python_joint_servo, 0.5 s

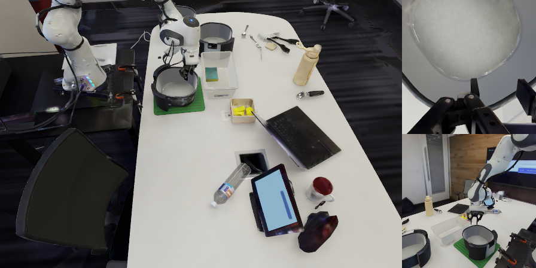R joints -6 27 1 -130 10 153 29, 507 -26 175, -7 11 -99, 69 72 3, 46. Camera 443 -1034 1120, 7 55 -83, 99 -13 0
arm.servo_j([-0.099, 0.478, 0.023, -2.274, 0.183, 2.668, 0.504])
arm.gripper.move(0.046)

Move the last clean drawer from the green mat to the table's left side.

arm.servo_j([-0.353, 0.373, 0.148, -2.460, 0.216, 2.788, 0.010])
arm.gripper.move(0.047)
